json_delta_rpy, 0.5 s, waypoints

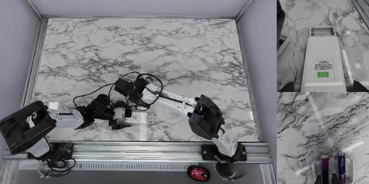R 247 -25 23, 17 -11 -98, -41 -91 4, 15. L 160 41 13, -4 -85 -53, -100 4 0, 81. Camera 20 -7 863, 30 0 -95, 1 -100 0

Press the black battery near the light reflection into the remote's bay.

{"right": {"position": {"x": -0.9, "y": -0.9, "z": -5.0}, "rotation": {"roll": -0.2, "pitch": 0.1, "yaw": 0.0}, "grip": 0.15}, "left": {"position": {"x": 1.0, "y": -0.2, "z": 0.0}, "rotation": {"roll": 0.0, "pitch": 0.0, "yaw": 0.4}, "grip": 0.84}}
